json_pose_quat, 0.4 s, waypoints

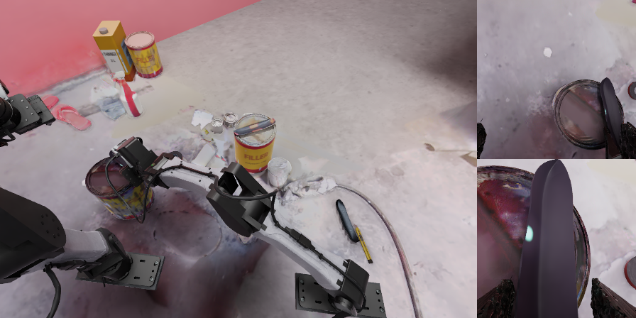R 300 357 211, 37 68 -64, 88 -48 0, 54. L 222 493 465, 35 39 -85, 75 -67 0, 93. Camera -84 -40 868, 57 7 -82, 12 -99 0
{"right": {"position": [0.300, 0.357, 0.211], "rotation": [0.219, -0.779, -0.459, -0.367], "gripper": 0.054}, "left": {"position": [0.222, 0.493, 0.465], "rotation": [0.112, -0.878, -0.393, -0.249], "gripper": 0.093}}

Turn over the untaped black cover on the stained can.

{"right": {"position": [0.300, 0.346, 0.244], "rotation": [0.216, -0.782, -0.460, -0.360], "gripper": 0.055}, "left": {"rotation": [0.112, -0.878, -0.394, -0.248], "gripper": 0.094}}
